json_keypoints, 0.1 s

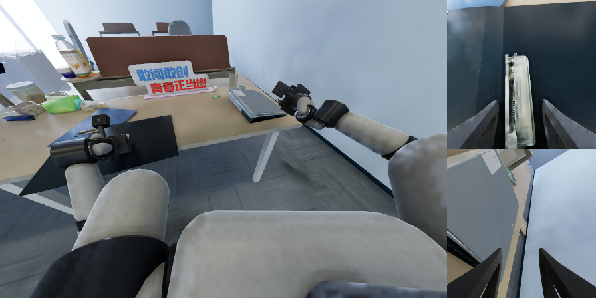R 616 -201 147, 96 16 -22, 27 -47 84, 37. L 444 486 18, 76 27 -59, 31 -95 -2, 47. Base. Camera 64 62 383, 69 0 -72, 0 -100 0
{"right": {"points": [500.9, -220.5, 172.9, 608.7, -187.4, 122.8, 624.1, -214.0, 171.0]}, "left": {"points": [352.6, 453.5, 88.1, 454.7, 453.9, 16.9, 433.8, 517.1, 18.4]}, "base": [0.0, 0.0, 0.000]}

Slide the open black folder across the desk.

{"right": {"points": [500.9, -220.6, 172.8, 608.5, -187.3, 122.2, 624.2, -214.4, 171.3]}, "left": {"points": [351.9, 453.4, 89.8, 454.6, 452.9, 18.8, 433.1, 518.2, 20.4]}}
